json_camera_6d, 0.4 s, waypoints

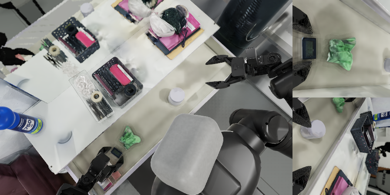R 259 -105 887, -85 7 53, 8 -96 26, 86. L -144 265 964, 38 -29 88, 81 57 -16, 63. Camera 880, 0 -27 -96
{"right": {"position": [0.259, -0.105, 0.887], "rotation": [-0.526, -0.263, -0.809, 0.084, -0.962, 0.258], "gripper": 0.086}, "left": {"position": [-0.144, 0.265, 0.964], "rotation": [0.456, -0.770, -0.447, 0.805, 0.571, -0.161], "gripper": 0.063}}

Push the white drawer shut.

{"right": {"position": [0.323, -0.082, 0.892], "rotation": [-0.484, -0.304, -0.821, 0.158, -0.953, 0.260], "gripper": 0.050}, "left": {"position": [-0.155, 0.258, 0.896], "rotation": [0.455, -0.770, -0.446, 0.806, 0.569, -0.160], "gripper": 0.064}}
